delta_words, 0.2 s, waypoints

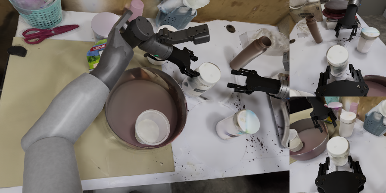R 432 516 315, -81 46 37, 42 0 91, 53. L 288 511 344, 89 45 0, 0 0 -100, 54. Camera 695, 20 90 38, 98 -21 0

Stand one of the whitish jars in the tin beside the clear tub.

R left 18 down 40 away 8 tipaway 0 open 1 L right 19 down 41 near 2 ccw 1 open 1
